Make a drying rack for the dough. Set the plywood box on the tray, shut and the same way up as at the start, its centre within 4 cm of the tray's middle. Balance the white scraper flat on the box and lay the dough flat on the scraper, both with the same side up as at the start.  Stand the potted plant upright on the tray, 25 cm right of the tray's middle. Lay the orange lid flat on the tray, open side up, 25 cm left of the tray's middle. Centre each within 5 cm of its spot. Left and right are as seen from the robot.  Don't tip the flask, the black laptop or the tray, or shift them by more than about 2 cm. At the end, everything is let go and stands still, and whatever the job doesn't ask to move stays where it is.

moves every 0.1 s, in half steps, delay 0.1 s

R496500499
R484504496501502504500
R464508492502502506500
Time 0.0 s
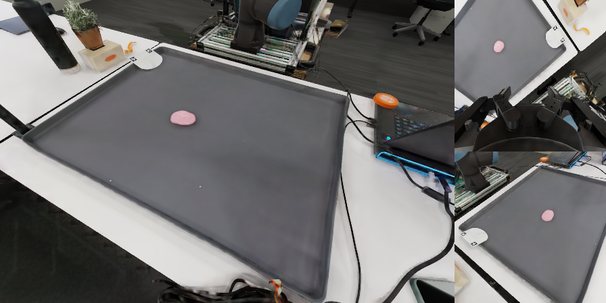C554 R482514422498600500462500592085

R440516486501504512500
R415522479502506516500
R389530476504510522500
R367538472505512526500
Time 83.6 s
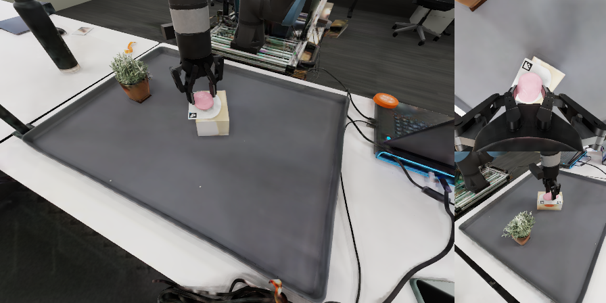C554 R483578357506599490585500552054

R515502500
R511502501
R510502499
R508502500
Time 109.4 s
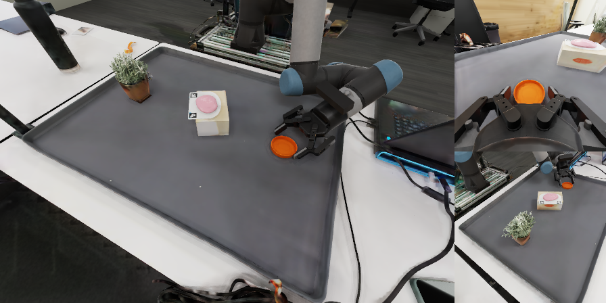C554 R539595330422551465459500591085

R536464517
R538462516
R536464517
R533460513
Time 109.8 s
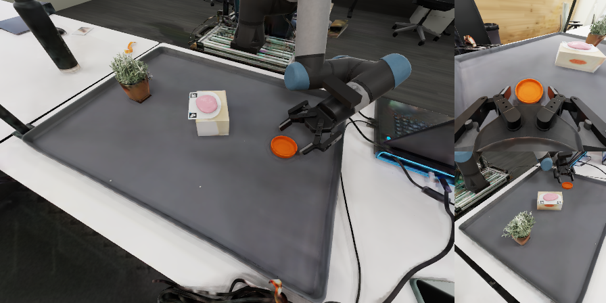C554 R542592331422552465459500591085

R529456513
R526452511
R524448510
R524448510
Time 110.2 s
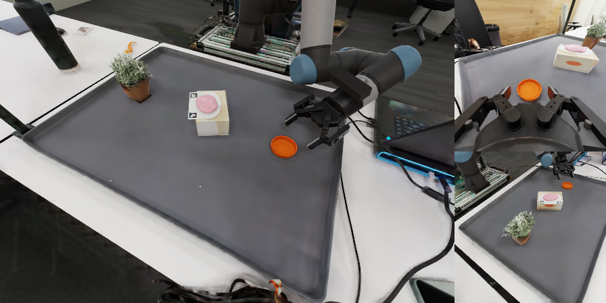C554 R545588333422552465459500591085

R522446510
R519456507
R514466506
R512478505
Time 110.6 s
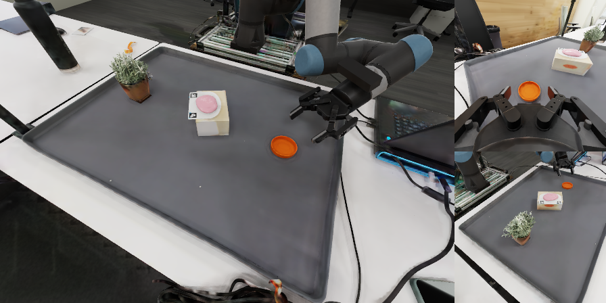C554 R547583333422552465459500591085

R509484504
R507488502
R507490502
R505492503
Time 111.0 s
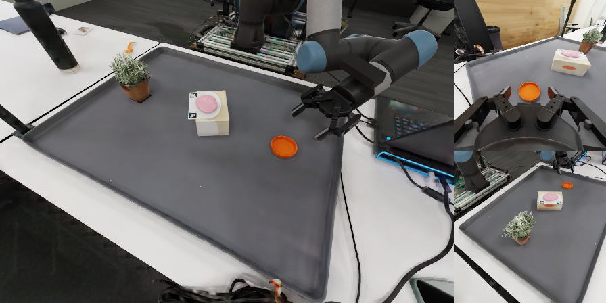C554 R548581334422552465459500591085

R505496503
hold
hold
hold
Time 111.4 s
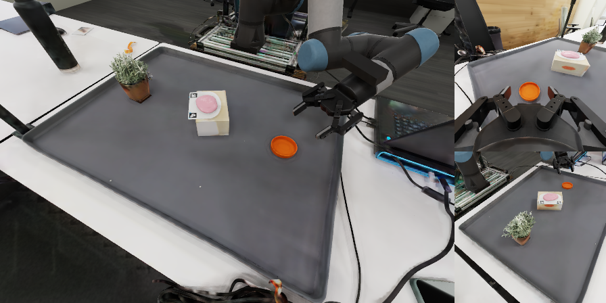C554 R548580334422551464458500591085

hold
hold
hold
hold
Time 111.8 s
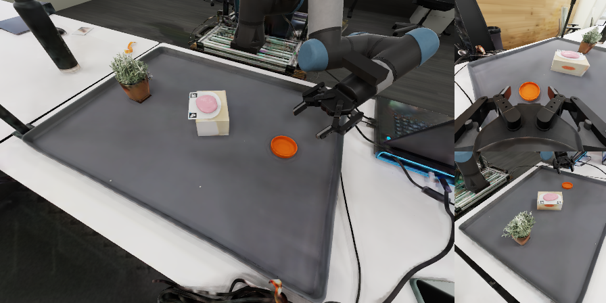C554 R548580334422551464458500591085

hold
hold
hold
hold
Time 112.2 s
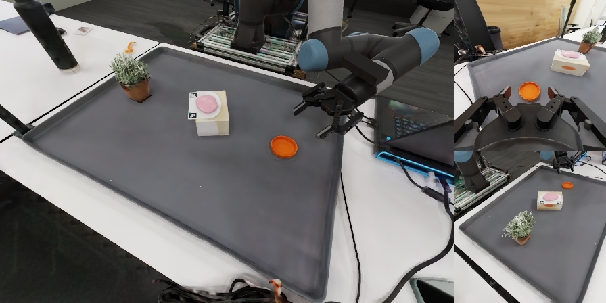C554 R548580334422551464458500591085

hold
hold
hold
hold
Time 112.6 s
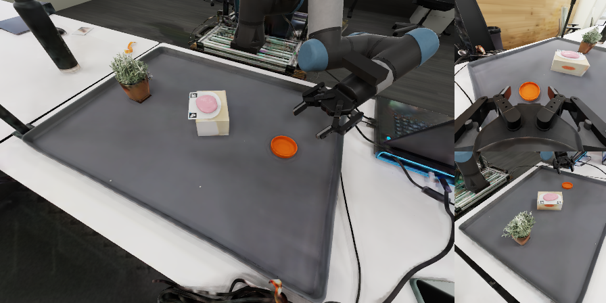C554 R548580334422551464458500591085

done
